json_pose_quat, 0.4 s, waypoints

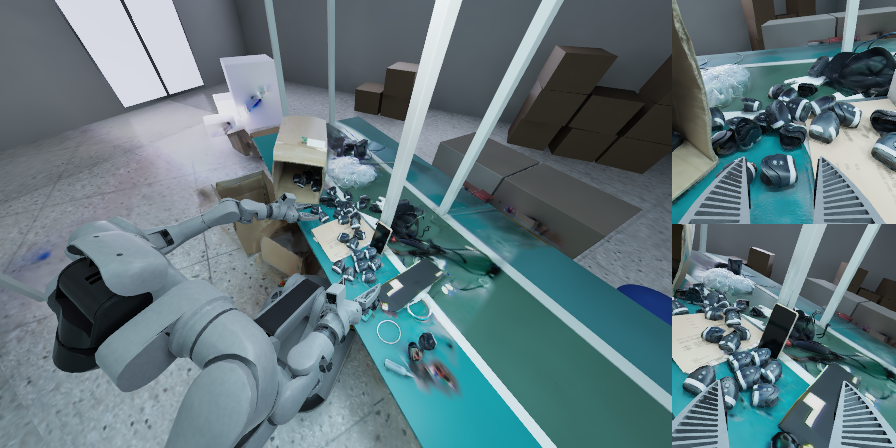R 356 -255 186, 92 1 -40, 14 -94 31, 119. L 637 136 106, 79 -37 -48, -48 -87 -10, 72. Camera -2 -358 871, 59 33 -73, 50 -87 1
{"right": {"position": [0.356, -0.255, 0.186], "rotation": [0.091, 0.823, 0.144, 0.542], "gripper": 0.119}, "left": {"position": [0.637, 0.136, 0.106], "rotation": [0.081, 0.828, -0.238, 0.501], "gripper": 0.072}}

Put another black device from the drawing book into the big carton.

{"left": {"position": [0.616, 0.086, 0.102], "rotation": [0.134, 0.800, -0.311, 0.495], "gripper": 0.074}}
